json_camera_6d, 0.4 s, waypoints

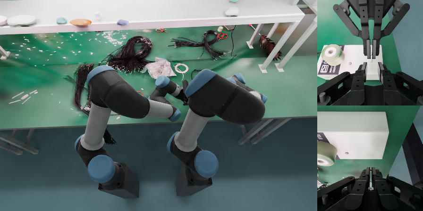R 261 -38 1121, -70 38 60, 1 85 -53, 4. L 219 -32 1127, 71 37 60, 1 85 -53, 22. Camera 1049, -1 -53 -85
{"right": {"position": [0.261, -0.038, 1.121], "rotation": [0.710, 0.367, 0.600, 0.009, 0.848, -0.530], "gripper": 0.004}, "left": {"position": [0.219, -0.032, 1.127], "rotation": [0.704, -0.384, -0.598, 0.008, 0.846, -0.534], "gripper": 0.022}}

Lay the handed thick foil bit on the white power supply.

{"right": {"position": [0.261, -0.034, 1.128], "rotation": [0.711, 0.366, 0.601, 0.011, 0.848, -0.529], "gripper": 0.000}, "left": {"position": [0.213, -0.035, 1.124], "rotation": [0.702, -0.384, -0.599, 0.010, 0.847, -0.531], "gripper": 0.022}}
